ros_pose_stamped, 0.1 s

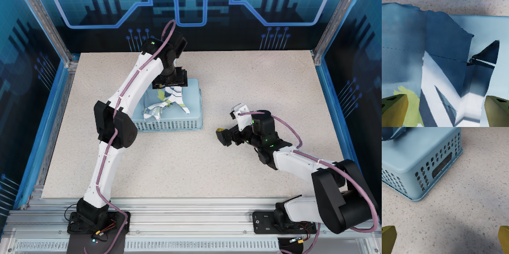R 324 -142 101, 69 50 -52, 58 -82 -2, 93. L 459 72 157, 27 -4 -96, 4 -100 5, 69. Camera -171 -11 943, 50 1 -87, 0 -100 -1
right_pose: {position: {x: 0.3239, y: -0.1418, z: 0.1010}, orientation: {x: -0.832, y: -0.259, z: -0.466, w: 0.154}}
right_gripper: {position: 0.0929}
left_pose: {position: {x: 0.4587, y: 0.0717, z: 0.1568}, orientation: {x: 0.990, y: 0.023, z: 0.138, w: 0.024}}
left_gripper: {position: 0.0695}

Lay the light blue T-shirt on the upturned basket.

right_pose: {position: {x: 0.3239, y: -0.1418, z: 0.1011}, orientation: {x: -0.832, y: -0.260, z: -0.466, w: 0.154}}
left_pose: {position: {x: 0.4586, y: 0.0725, z: 0.1535}, orientation: {x: 0.991, y: 0.022, z: 0.134, w: 0.018}}
left_gripper: {position: 0.0702}
